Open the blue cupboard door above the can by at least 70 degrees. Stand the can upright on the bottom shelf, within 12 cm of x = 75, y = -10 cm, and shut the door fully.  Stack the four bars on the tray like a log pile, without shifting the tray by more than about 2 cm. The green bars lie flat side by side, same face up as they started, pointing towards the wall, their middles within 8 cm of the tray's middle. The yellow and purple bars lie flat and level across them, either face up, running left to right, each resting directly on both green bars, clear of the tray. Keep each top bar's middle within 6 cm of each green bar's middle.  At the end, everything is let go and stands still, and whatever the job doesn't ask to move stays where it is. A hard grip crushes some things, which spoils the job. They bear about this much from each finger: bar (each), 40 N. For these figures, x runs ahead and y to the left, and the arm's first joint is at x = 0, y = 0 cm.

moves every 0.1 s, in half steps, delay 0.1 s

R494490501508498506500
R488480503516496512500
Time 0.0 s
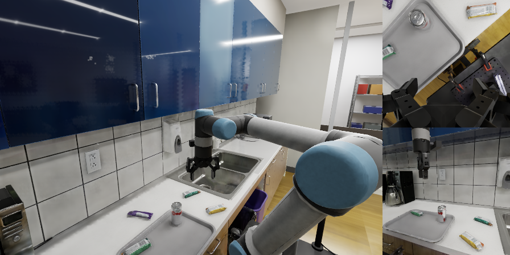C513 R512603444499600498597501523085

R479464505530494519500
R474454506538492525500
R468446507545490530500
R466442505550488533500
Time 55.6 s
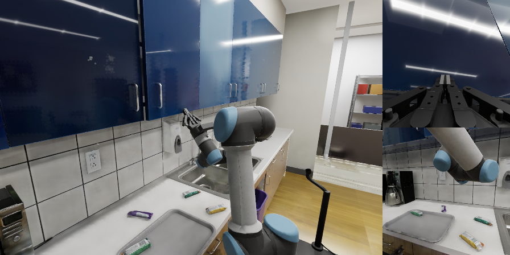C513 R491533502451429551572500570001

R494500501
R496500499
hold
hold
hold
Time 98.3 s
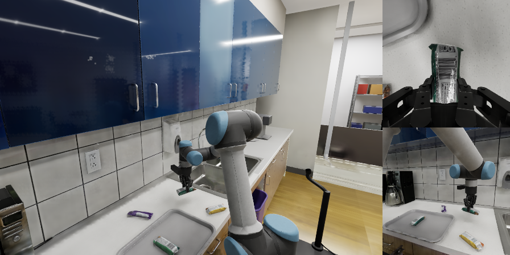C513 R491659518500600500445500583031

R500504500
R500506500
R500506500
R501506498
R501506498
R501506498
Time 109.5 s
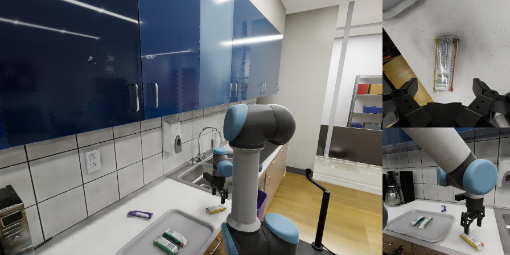C513 R539663497500600501457500590085

R501502496
hold
hold
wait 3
R506500492500492500487
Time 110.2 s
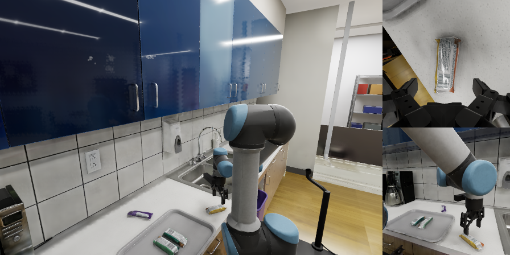C513 R539663497500600500457500590085

R513502482500482500487
R520504472500472500487
R519504474500474500490
R521506471500470500495
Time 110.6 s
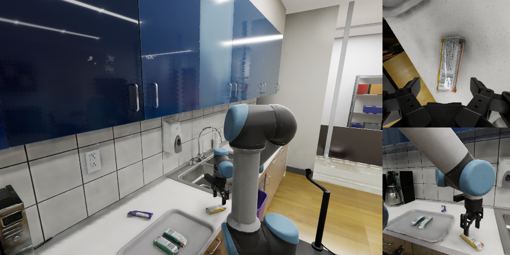C513 R540664495500600500452500588074

R522506469500470500500
R525506466500466500500
R521506471500472500500
R522506469500470500500
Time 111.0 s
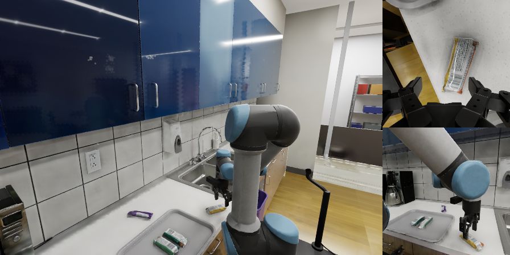C513 R543664491500600500441500581072

R523506468500468500500
R526506464500466500500
R522504469500470500500
R522506469500470500500
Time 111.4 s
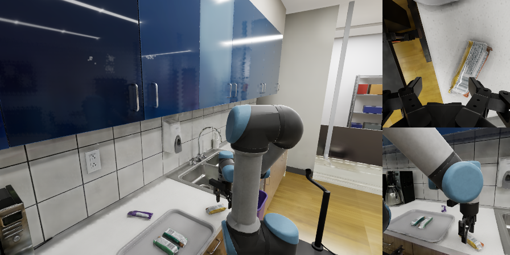C513 R546665487500600500431500573072

R523506468500468500500
R525506466500466500500
R521506471500470500500
R515516479500478500500
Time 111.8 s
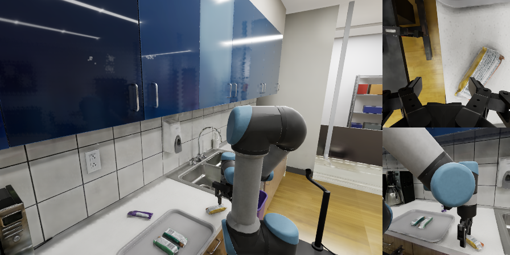C513 R548666483500600500422500563072

R509526487500486500500
R505536494500494500500
R502544497
R501548498
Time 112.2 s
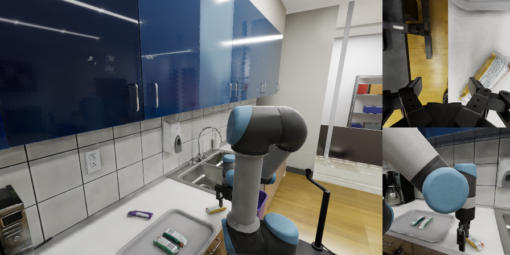C513 R550668481500600500418500557072

R500550497
R498542499
R498534499
R500526500
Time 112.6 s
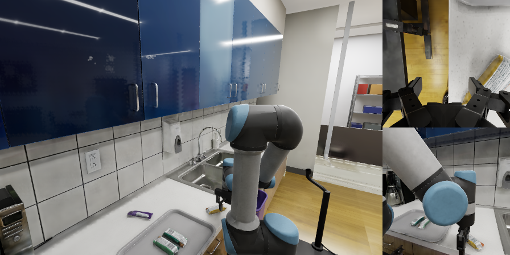C513 R550673481500600500418500557072

R500520500
R498514499
R498510499
R500506497
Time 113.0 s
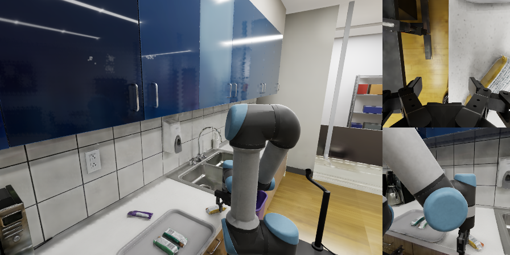C513 R550676481500600500418500557072

R500506497
R498504499
R500504500500498500460
R500502500500500500460
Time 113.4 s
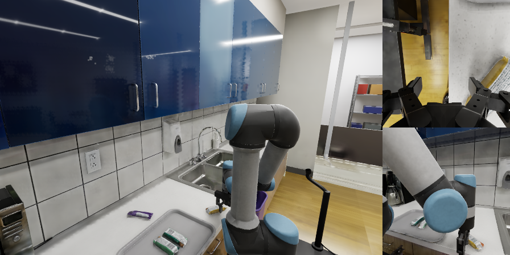C513 R550676481500600500418500557072

R500502500500500500460
hold
R500500500500500500460
R500500500500500500460
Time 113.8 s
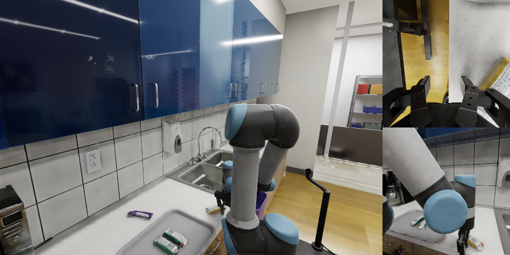C513 R550676481500600500418500557040

R500498500500500500467
R500498500500500500468
R500498500500500500474
R500498500500500500486
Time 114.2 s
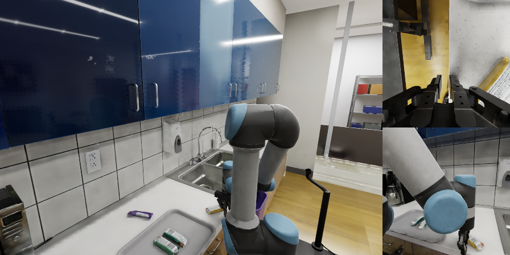C513 R550677481500600500418500557008

hold
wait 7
R500480500
R500460500
R499430502
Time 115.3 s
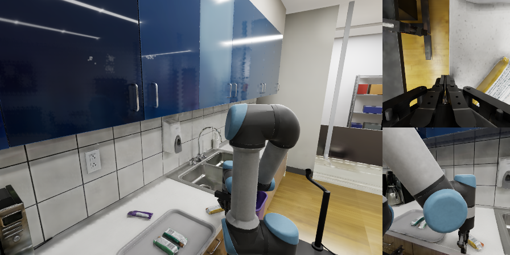C513 R550676481500600500418500557001

R499404502
R499386502
R500374500
R500400500
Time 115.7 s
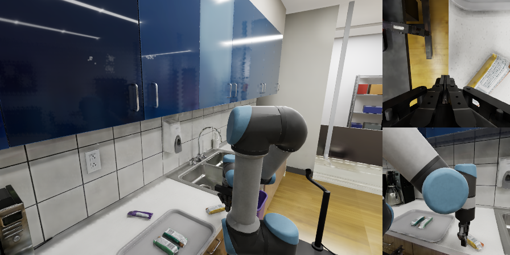C513 R550666481500600500418500557001

R500430500
R500460500
R500480500
R500490500
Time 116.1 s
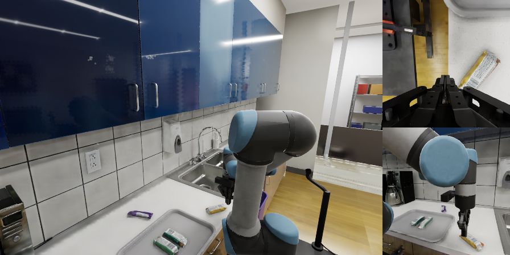C513 R550656481500600500418500557001

hold
hold
hold
hold
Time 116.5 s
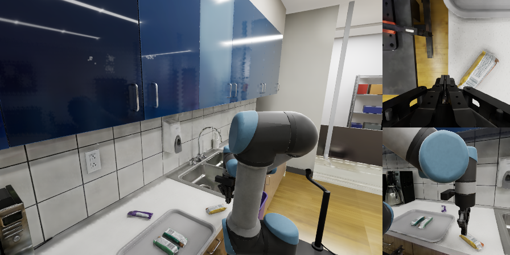C513 R550655481500600500418500557001

hold
hold
hold
hold
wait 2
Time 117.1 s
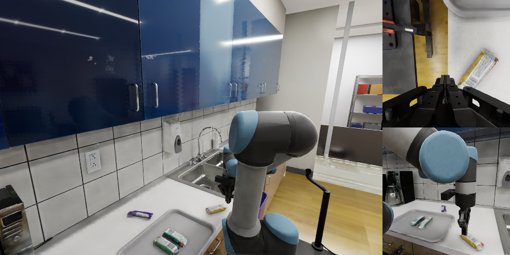C513 R550655481500600500418500557001

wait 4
R494500508500510500540
R487502518500520500540
R480502528500530500540
R474500536500538500540
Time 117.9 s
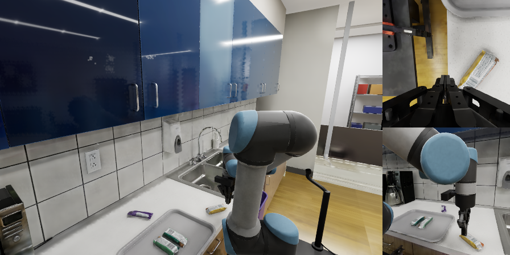C513 R549656482500600500420500560006

R473498537500540500540
R479498532500532500540
R479496532502530501540
R481496530502528501540
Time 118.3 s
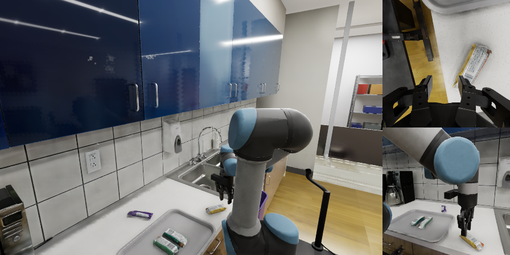C513 R547656485500600499430501571044

R481496530503528500538
R479496529503528500526
R481496526503524500511
R484496526500524500500
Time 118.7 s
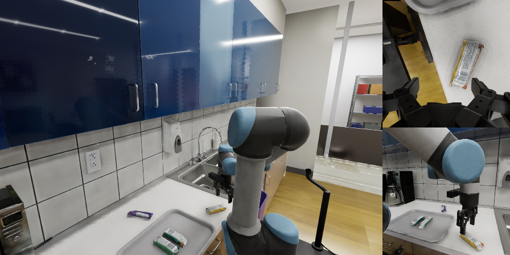C513 R544656488500600499439500579082

R485496524500522500500
R486496522500520500500
R488496521500518500500
R489496519502518501500
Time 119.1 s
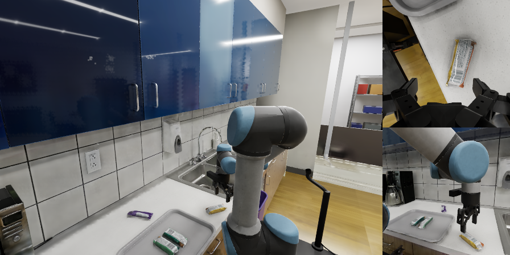C513 R543656490500600499446501584085

R489498519502516501500
R490498517502514501500
R490496517503514500500
R491496516501512498500
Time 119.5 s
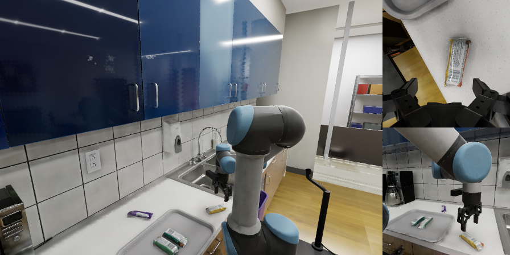C513 R542656492500600499452501588085

R491496513501510498500
R492496514500510500500
R493496513502508501500
R493496513502508501500
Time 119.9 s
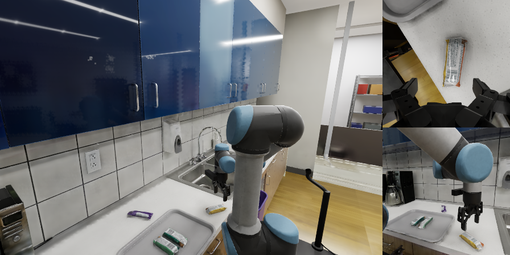C513 R541656493500600499456501590085

R493496513502508501500
R492496511502508501500
R492496511500508500500
R492496511500508500500
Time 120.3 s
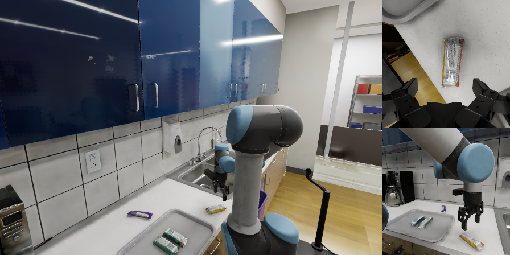C513 R540656494500600500459500591085

R493496513500508500500
R493496513502508501500
R493496513502508501500
R496496509502506501500
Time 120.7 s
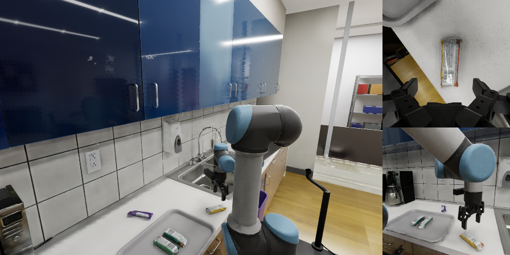C513 R539656495500600499462501593085

R496496509
R497496508
R497496508
R496496505
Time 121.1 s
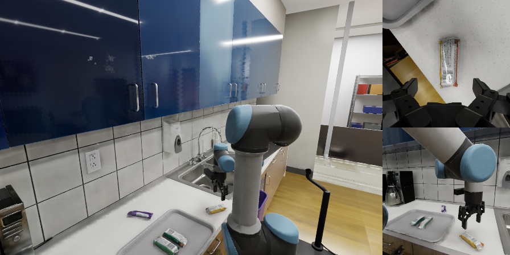C513 R539656495500600499464500593085

R498498503
hold
hold
hold
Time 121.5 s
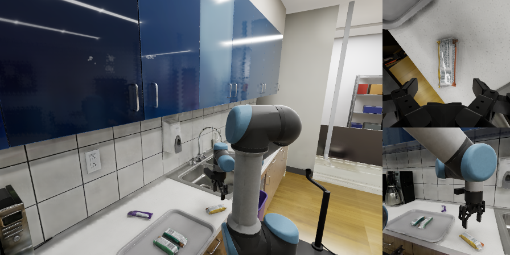C513 R539656496500600500464500593085

hold
R498512499498500499488
R498524499498498499488
R496536499500498500488
R496544499
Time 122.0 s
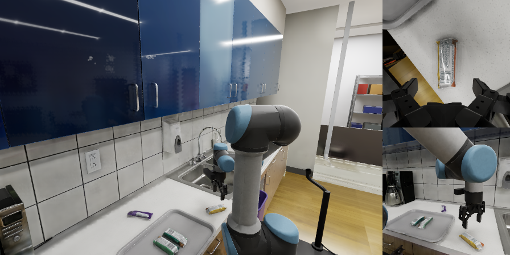C513 R538657496500600500464500593081

R494548498500498500495
R495550496
R494546495
R494546495
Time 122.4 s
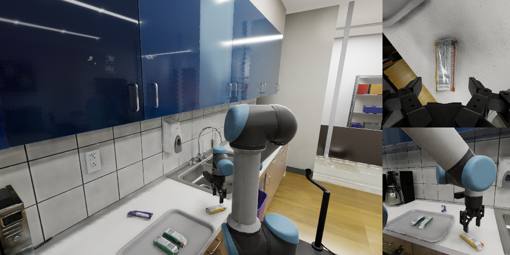C513 R538662497500600500464499593073

R494548495498498499500
R494550495
R494552495
R495552494498496499500
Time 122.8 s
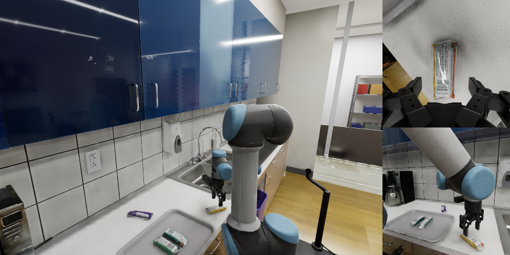C513 R537667497500600500463499593073

R495552494
R496548495
R499540494
R499532494
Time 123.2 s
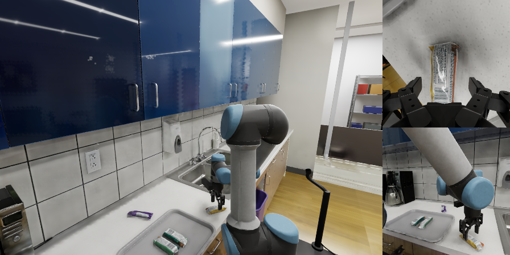C513 R536673497500600500462500592073

R501522496
R502516494
R502510494
R502508494
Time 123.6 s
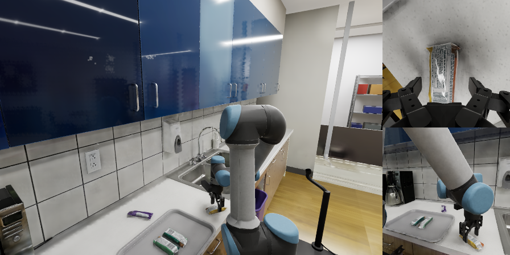C513 R536675497500600500462500592073

R502506494
R502506494
R502504494500500500460
R501504496500500500460
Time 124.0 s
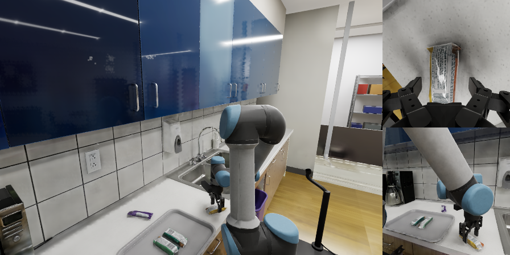C513 R536676496500600500461500592073

R501502498500500500460
hold
R500500500500500500460
R502498501500500500460
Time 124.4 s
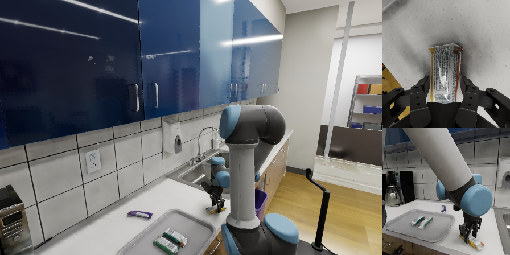C513 R536677496500600500461500592041

R502498501500500500466
R500498500500500500467
R500498500500500500469
R500498500500500500469
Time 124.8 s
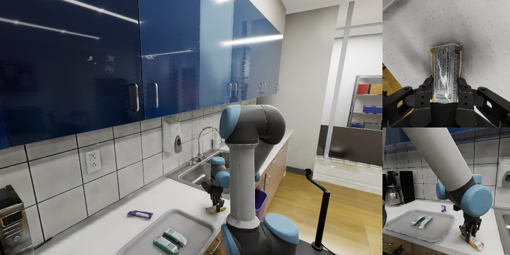C513 R536677496500600500461500592031

R500498500500500500469
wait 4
R500478500
R500458500
R502428501
R500400503
R499380504
R499368504
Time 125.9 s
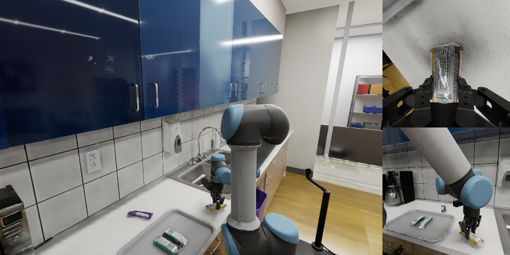C513 R536670495500600499461501592031

R499394504
R499424504
R499454504
R499472504
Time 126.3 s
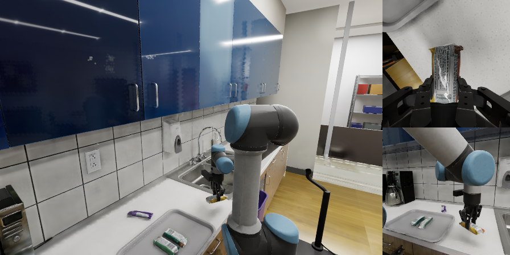C513 R536658495500600499461501592031

R499486504
R499494504
hold
R500506503
